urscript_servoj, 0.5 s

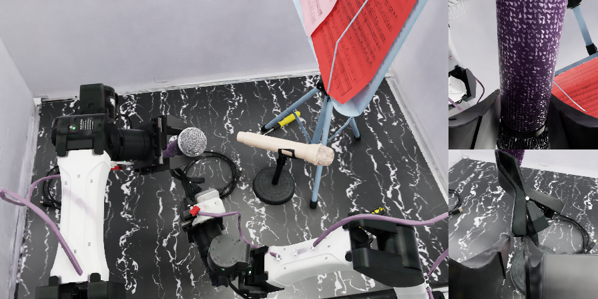R joints 79 116 69 52 63 -5, 250 149 189, 96 26 4, 26 -97 2, 13. L joints -2 86 101 -81 55 -89, 272 131 362, 20 -83 -53, 90 -6 43, 43. Camera -176 141 991, 56 -8 -82, -14 -99 1
servoj([1.3796, 2.0209, 1.1986, 0.9065, 1.1044, -0.0926]) # right
rq_move(220) # right
servoj([-0.0388, 1.5082, 1.7573, -1.4086, 0.9589, -1.5485]) # left
rq_move(132) # left

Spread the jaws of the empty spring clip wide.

servoj([1.3796, 2.0209, 1.1986, 0.9065, 1.1039, -0.0950]) # right
rq_move(255) # right
servoj([0.1342, 1.5964, 1.9739, -1.5117, 0.8196, -1.4204]) # left
rq_move(255) # left
